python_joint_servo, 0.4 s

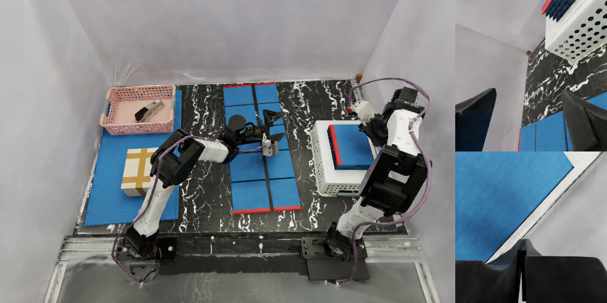R joints -29 95 77 -53 -11 -70, 321 -475 139, 38 1 -93, 65 -72 26, 0. L joints -43 132 77 56 39 61, 403 -168 141, 17 -99 1, -47 -9 -88, 76. Camera -200 -12 960, 52 4 -85, 0 -100 -5
right.servo_j([-0.502, 1.650, 1.345, -0.920, -0.193, -1.219])
right.gripper.move(0.000)
left.servo_j([-0.743, 2.310, 1.351, 0.976, 0.680, 1.057])
left.gripper.move(0.076)

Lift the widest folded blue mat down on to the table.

right.servo_j([-0.519, 1.650, 1.385, -0.918, -0.244, -1.221])
left.servo_j([-0.862, 2.429, 1.436, 0.991, 0.667, 1.352])
